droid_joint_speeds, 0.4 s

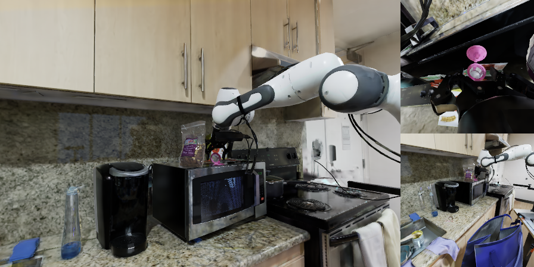R joints -23 25 -5 -77 -7 129 22, 706 -379 314, 34 -32 -88, 70 72 0, 77. Camera 290 522 395, 48 -87 4, -88 -48 -1

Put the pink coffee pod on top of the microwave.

[-0.01, -0.26, 0.00, -0.01, 0.01, -0.25, -0.05, 0.12]
